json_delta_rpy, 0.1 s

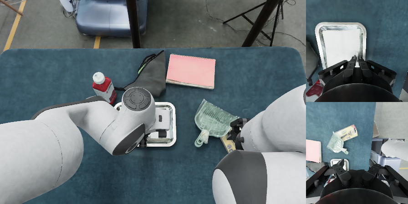R 326 -247 305, -3 2 -100, -100 0 3, 85. L 444 -9 56, -3 -1 -100, -100 2 3, 9. Camera 249 -45 864, 38 0 -93, -1 -100 -1

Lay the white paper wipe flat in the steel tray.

{"left": {"position": {"x": -0.6, "y": 0.2, "z": -2.6}, "grip": 0.00}}
